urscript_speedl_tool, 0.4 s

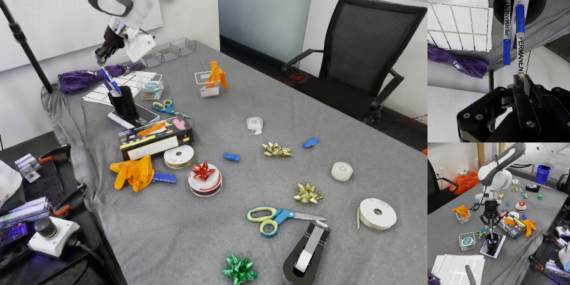R -418 372 859, -68 70 21, -31 -2 -95, 10. Camera 611, -4 67 74, 100 6 0

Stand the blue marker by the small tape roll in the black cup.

speedl(in_tool([0.069, 0.003, 0.042, 0.00, 0.00, 0.01]), a=5)
rq_move(255)
